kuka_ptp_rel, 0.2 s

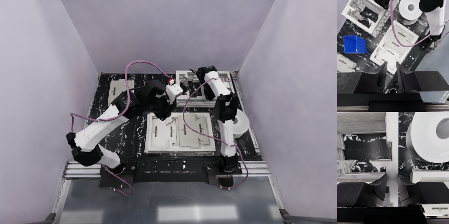R joints 13 136 130 -92 36 107, 450 -275 108, 2 -61 -79, -100 0 -3, 34. L joints -57 82 104 -64 0 0, 190 25 338, 42 -61 -67, -83 -56 0, 30. Camera -191 35 956, 52 -2 -85, 0 -100 2

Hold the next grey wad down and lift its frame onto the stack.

R: PTP_REL {A1 0.11, A2 -0.11, A3 0.28, A4 -0.08, A5 -0.37, A6 -0.38}
R: GRIP(0.0)
L: GRIP(30.0)
